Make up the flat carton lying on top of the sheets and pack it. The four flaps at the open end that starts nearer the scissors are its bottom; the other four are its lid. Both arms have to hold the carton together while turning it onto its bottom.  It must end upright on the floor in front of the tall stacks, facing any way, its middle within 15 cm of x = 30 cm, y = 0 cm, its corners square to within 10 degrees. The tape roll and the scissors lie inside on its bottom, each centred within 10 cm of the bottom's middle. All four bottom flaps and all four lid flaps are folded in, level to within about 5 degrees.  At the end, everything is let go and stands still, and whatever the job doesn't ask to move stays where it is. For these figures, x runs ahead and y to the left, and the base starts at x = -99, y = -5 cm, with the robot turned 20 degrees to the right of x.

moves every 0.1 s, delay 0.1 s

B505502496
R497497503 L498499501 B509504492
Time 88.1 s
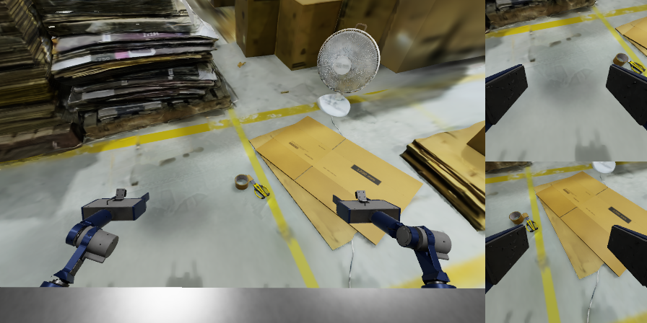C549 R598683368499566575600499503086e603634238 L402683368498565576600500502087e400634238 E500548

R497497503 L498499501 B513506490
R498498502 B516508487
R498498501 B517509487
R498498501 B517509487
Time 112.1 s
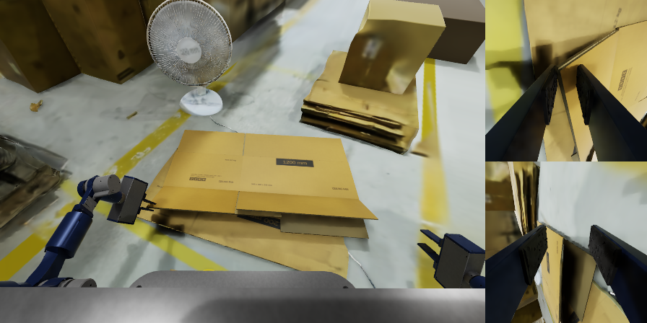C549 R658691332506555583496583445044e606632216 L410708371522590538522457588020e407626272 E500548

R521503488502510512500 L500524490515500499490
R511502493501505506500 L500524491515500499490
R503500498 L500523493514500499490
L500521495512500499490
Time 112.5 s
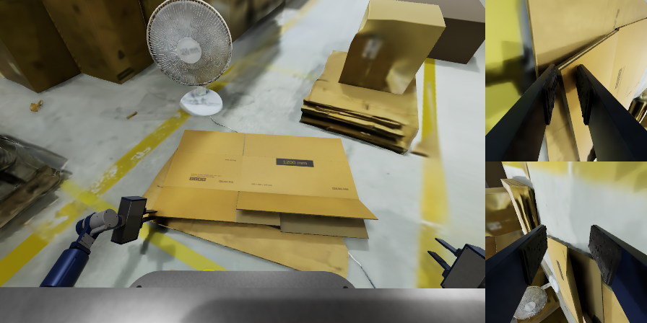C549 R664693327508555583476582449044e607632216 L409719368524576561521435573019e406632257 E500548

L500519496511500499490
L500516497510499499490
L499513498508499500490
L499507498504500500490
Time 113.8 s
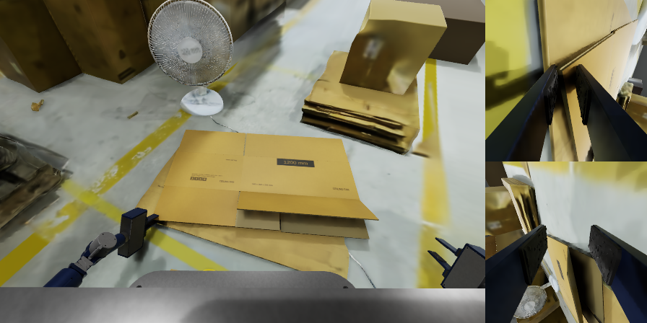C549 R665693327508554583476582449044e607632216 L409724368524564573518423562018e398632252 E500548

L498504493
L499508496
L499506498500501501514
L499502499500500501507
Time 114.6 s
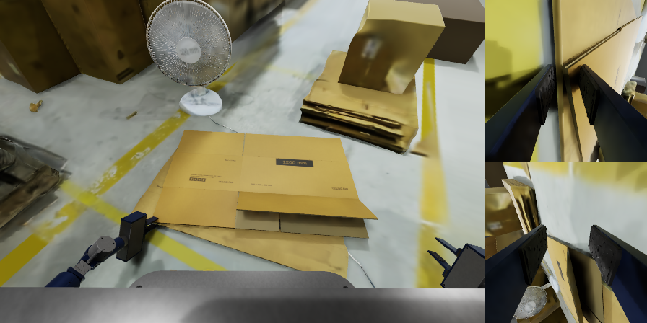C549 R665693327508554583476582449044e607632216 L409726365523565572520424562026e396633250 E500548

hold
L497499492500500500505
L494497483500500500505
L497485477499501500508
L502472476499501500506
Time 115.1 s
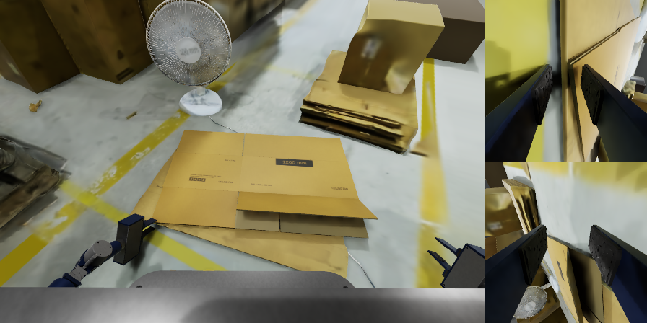C549 R665693327508554583476582449044e607632216 L407723360524565572520424562034e398633243 E500548

L503463479500504504466
L503458483501507507465
L499463494504511512487
L495471502506515517500
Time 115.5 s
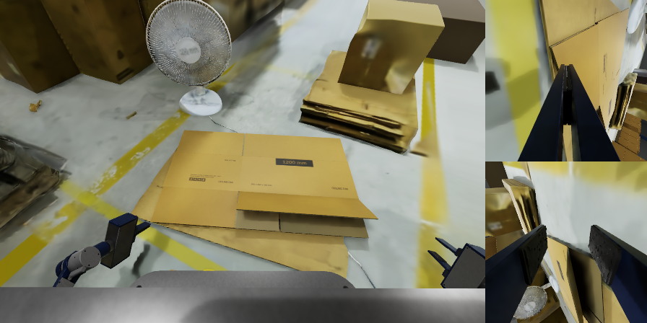C549 R665693327508554583476582449044e607632216 L409707354525565572530425558000e403634231 E500548

L493473505506517518500
L492472506506518519500
L492472507506518519500
L492473507506518519500
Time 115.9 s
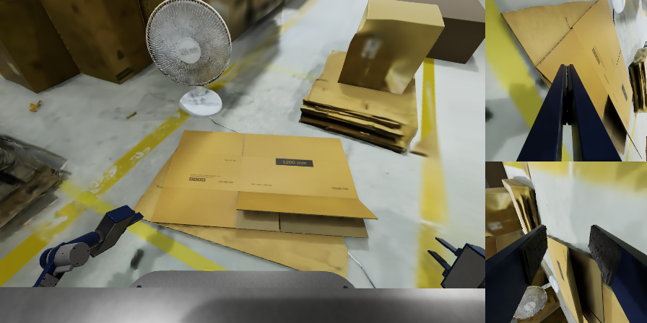C549 R665693327508554583476582449044e607632216 L405694357525566571566435537000e393632230 E500548

L492473507506517519500
L492472507506517519500
L492472507506518519500
L492472507507518519500
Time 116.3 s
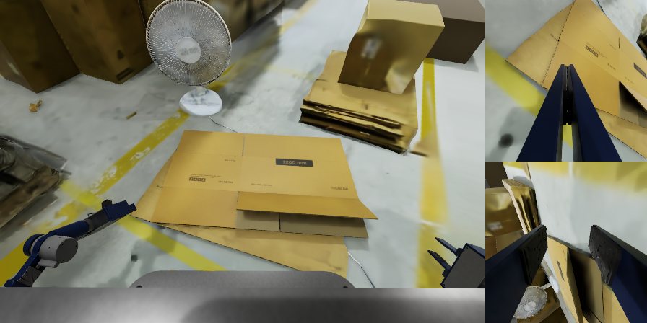C549 R665693327508554583476582449044e607632216 L402684359525567570587452515000e382629232 E500548

L491472507507518518500
L492472507506518519500
L492472507506517519500
L492473507506517518500
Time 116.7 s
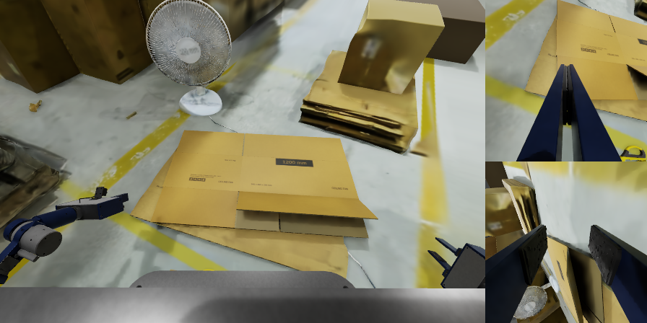C549 R665693327508554583476582449044e607632216 L399672362525567570597478486000e367622236 E500548

L493478506505514515500
L495483505504511511500
L498491502502506506500
L499498500
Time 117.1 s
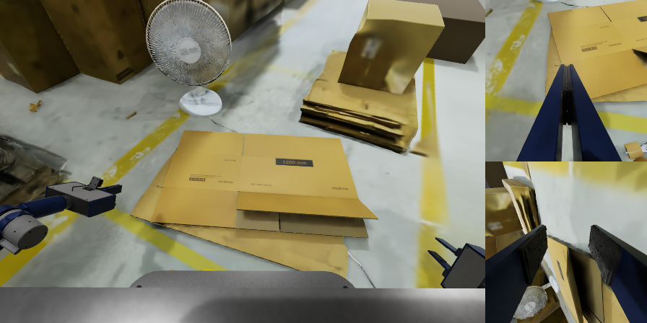C549 R665693327508554583476582449044e607632216 L397663364525567570594499467000e357615240 E500548

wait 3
B498505504
B497509508
B495514512
B494517514
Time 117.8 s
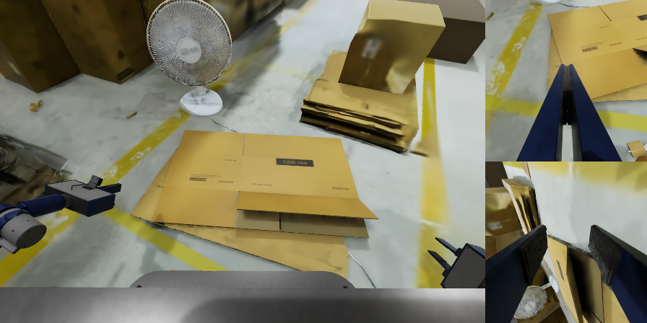C549 R665693327508554583476582449044e607632216 L397663364525567570594500466000e356614241 E500548

B494518515
B494518516
B494518516
B494518516
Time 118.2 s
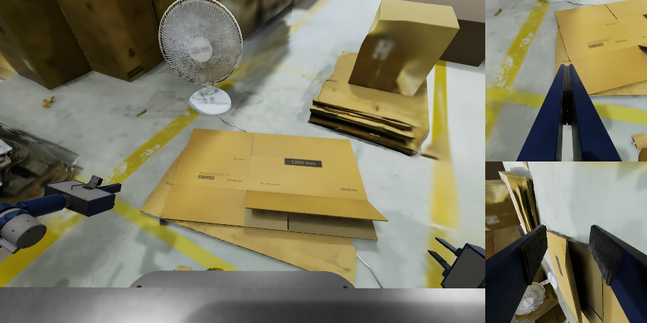C549 R665693327508554583476582449044e607632216 L397663364525567570594500466000e356614241 E500548

B494518515
B494518515
B494518516
B494518516
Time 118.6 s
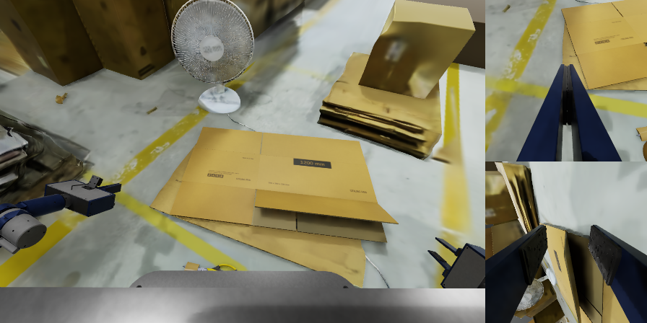C549 R665693327508554583476582449044e607632216 L397663364525567570594500466000e356614241 E500548

B494518516
B494518516
B494518516
B494518516
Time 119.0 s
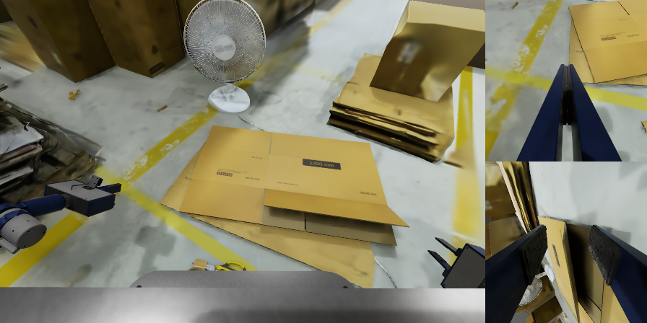C549 R665693327508554583476582449044e607632216 L397663364525567570594500466000e356614241 E500548

B494518516
B494517515
B494517515
B494517515
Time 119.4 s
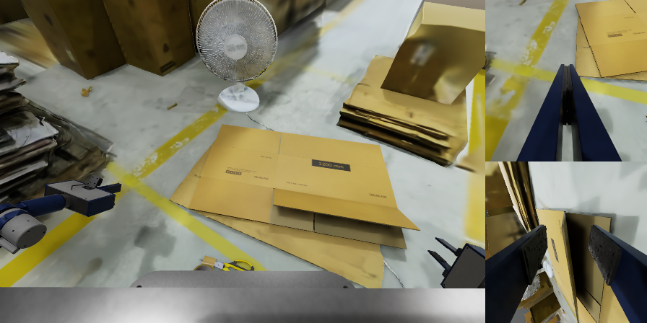C549 R665693327508554583476582449044e607632216 L397663364525567570594500466000e356614241 E500548

B494518516
B494518516
B494518516
B494518516
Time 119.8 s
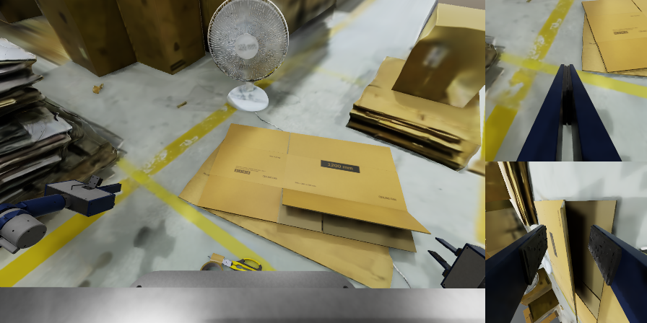C549 R665693327508554583476582449044e607632216 L397663364525567570594500466000e356614241 E500548

B494518516
B494518516
B494518516
B494518515
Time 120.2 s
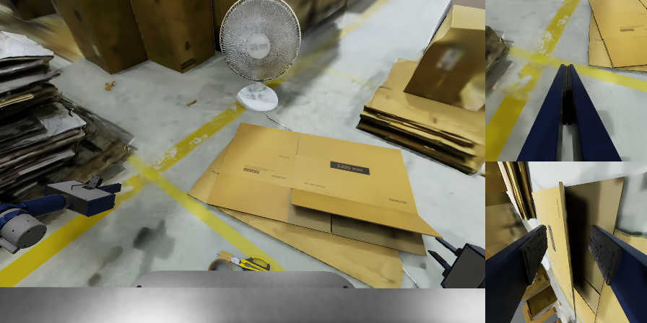C549 R665693327508554583476582449044e607632216 L397663364525567570594500466000e356614241 E500548

B494518515
B494518515
B494518516
B494518516
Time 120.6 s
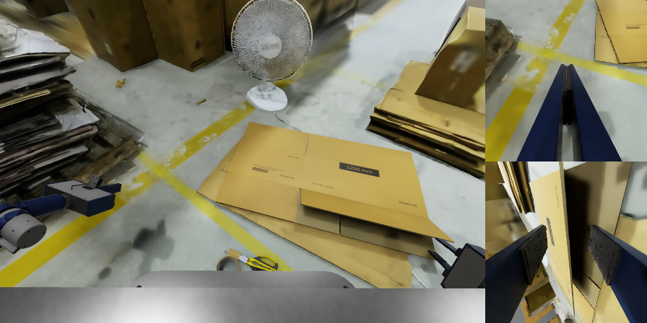C549 R665693327508554583476582449044e607632216 L397663364525567570594500466000e356614241 E500548

B494518516
B494518516
B495518516
B495517515
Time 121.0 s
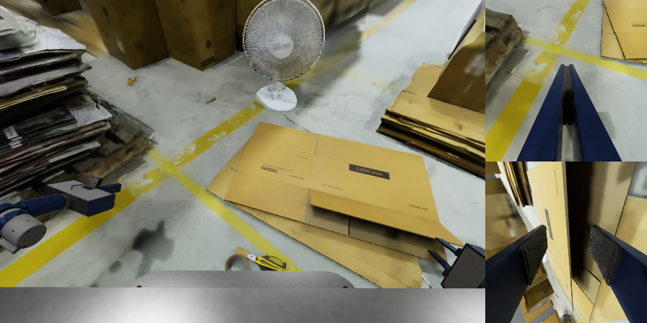C549 R665693327508554583476582449044e607632216 L397663364525567570594500466000e356614241 E500548

B495517516
B494517515
B494518516
B494518516
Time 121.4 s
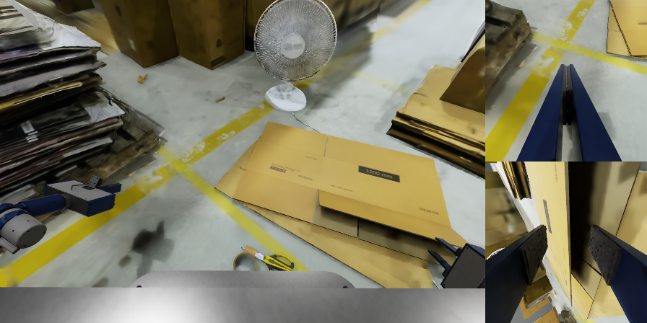C549 R665693327508554583476582449044e607632216 L397663364525567570594500466000e356614241 E500548

B494518516
B494518516
B494518516
B494518516
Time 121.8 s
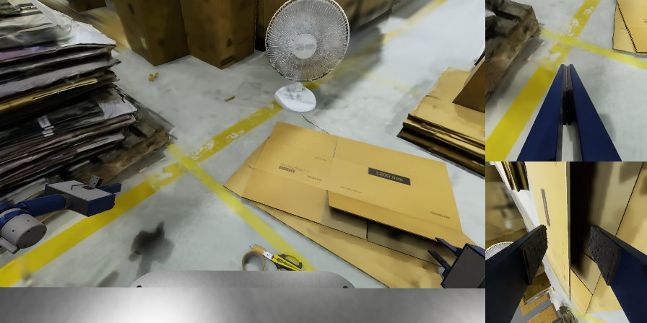C549 R665693327508554583476582449044e607632216 L397663364525567570594500466000e356614241 E500548

B494518516
B494518515
B494518515
B495517516
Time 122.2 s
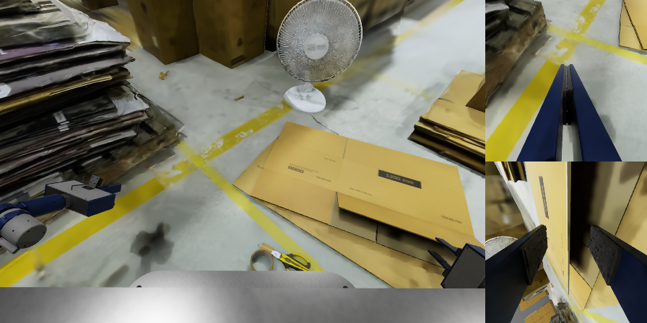C549 R665693327508554583476582449044e607632216 L397663364525567570594500466000e356614241 E500548

B495517516
B496513512
B498508507
hold
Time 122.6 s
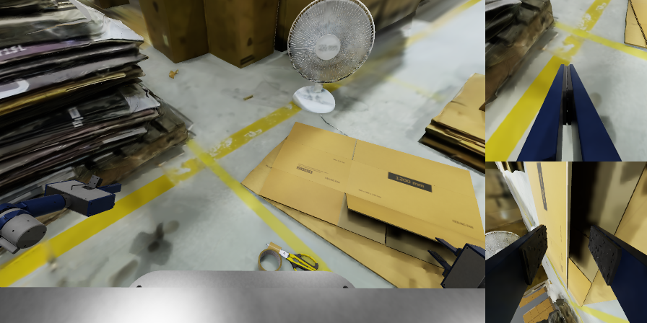C549 R665693327508554583476582449044e607632216 L397663364525567570594500466000e357614241 E500548

hold
hold
hold
R501508509
R501516518502500500500
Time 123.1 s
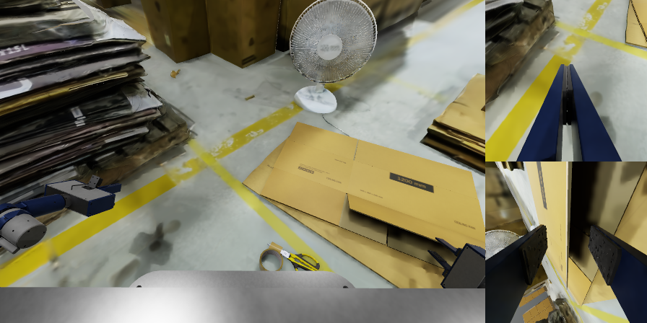C549 R664694328508554584476582449044e607632219 L397663364525567570594500466000e356614241 E500548

R503520526
R507522529502501500500
R510519529
R510516526
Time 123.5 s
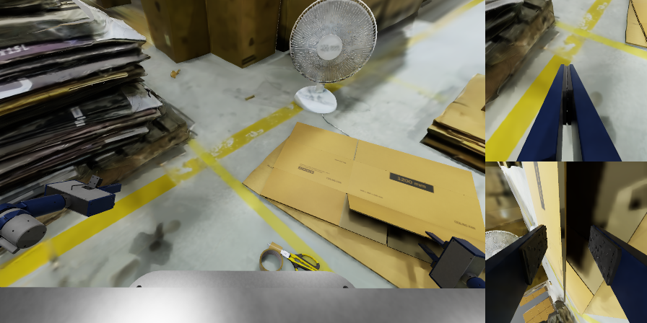C549 R666702338508552585476584451044e609634230 L397663364525567570594500466000e356614241 E500548

R510513522
R509512520
R505506511500500500460
R502500504500500500460
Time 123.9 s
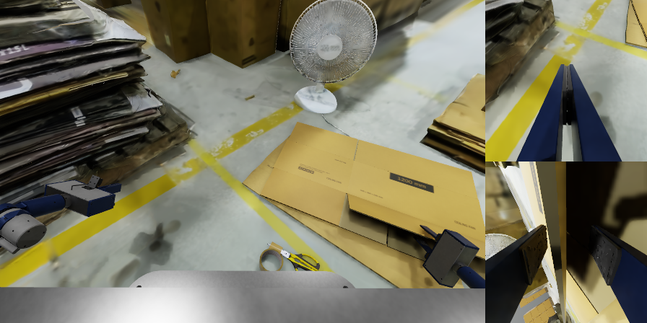C549 R670708347509552585476584451020e613633242 L397663364525567570594500466000e356614241 E500548

R500500500500500500480
hold
hold
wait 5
R500491500
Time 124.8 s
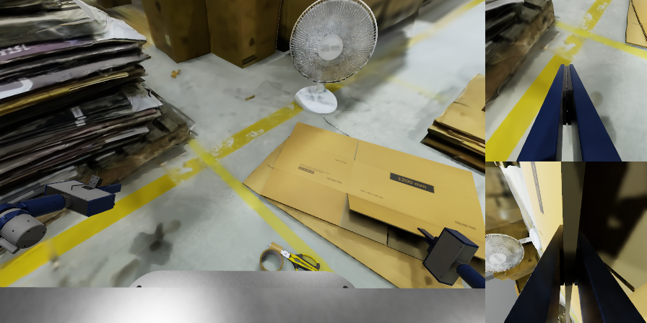C549 R670708347509552585476584451004e613633243 L397663364525567570594500466000e356614241 E500548

R499482501
R498475501
R498472501
R496464502
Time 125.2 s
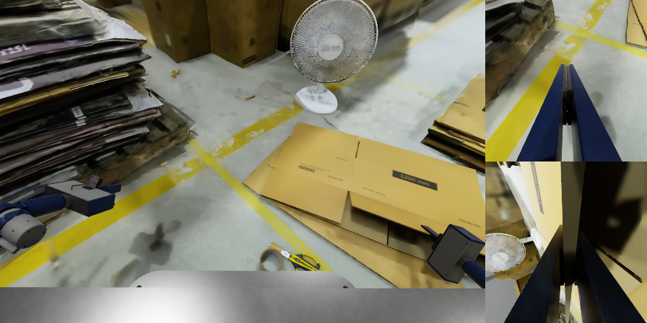C549 R670699347509553585476583450004e613633236 L397663364525567570594500466000e356614241 E500548

R493456503499499500497
R490453505
R489453506
R486454507
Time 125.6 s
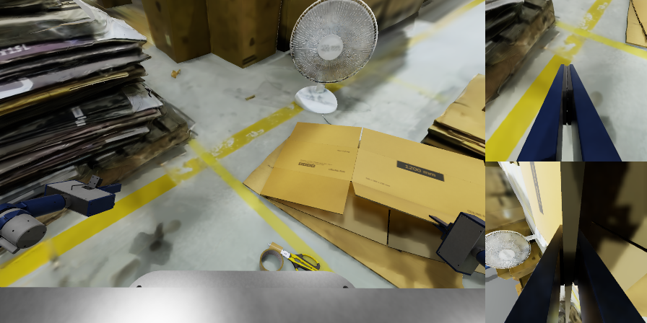C549 R667682349509554584475583450004e615633229 L397663364525567570594500466000e356614241 E500548

R484455508
R481456509499500499497
R479458510
R478459512
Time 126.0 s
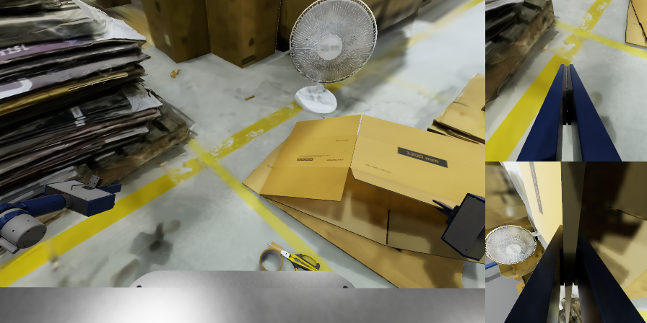C549 R658661353508555583475582448004e615632229 L397663364525567570594500466000e356614241 E500548

R476460513
R473461514
R471464515499499500497
R470466516
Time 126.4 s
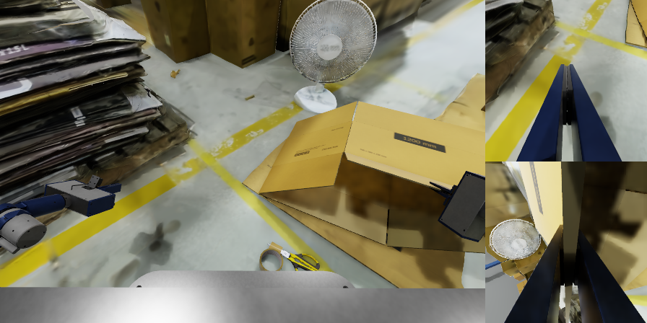C549 R649646358508555583475582448004e614633235 L397663364525567570594500466000e356614241 E500548

R468465517
R466469517
R463470519
R462474519
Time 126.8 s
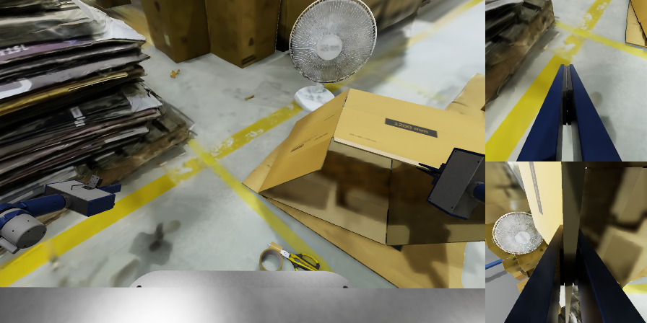C549 R633630366509555583475582448004e610633250 L397663364525567570594500466000e356614241 E500548

R461476520
R459478520499500500497
R458480520
R458484521
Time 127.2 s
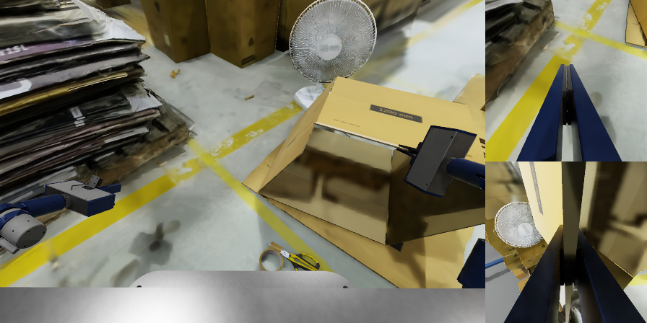C549 R618622374509555583475582448004e603631262 L397663364525567570594500466000e356614241 E500548

R459487521
R457489521
R456493521
R464496517
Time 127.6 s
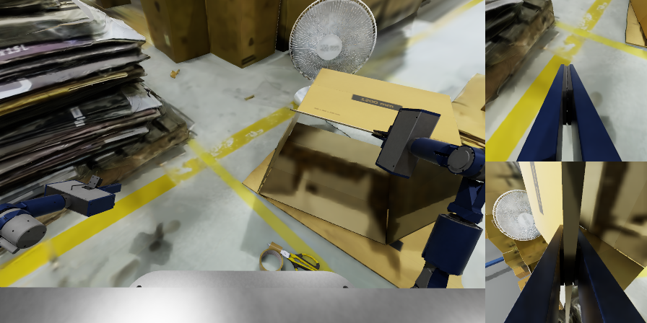C549 R598616384509555583475582449004e590627272 L397663364525567570594500466000e356614241 E500548

R472497513
R485499507
R497500502
hold
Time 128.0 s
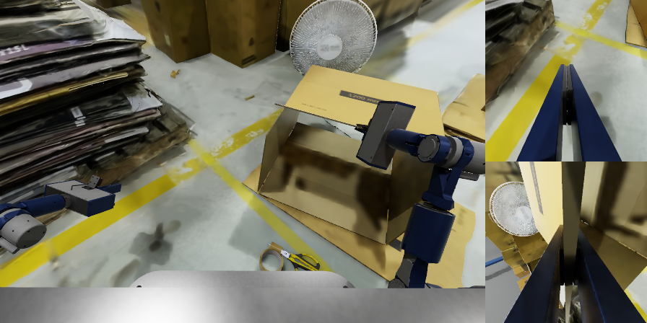C549 R591615387509555583475582448004e583625275 L397663364525567570594500466000e356614241 E500548

hold
hold
R500487501498499500497
R500474502
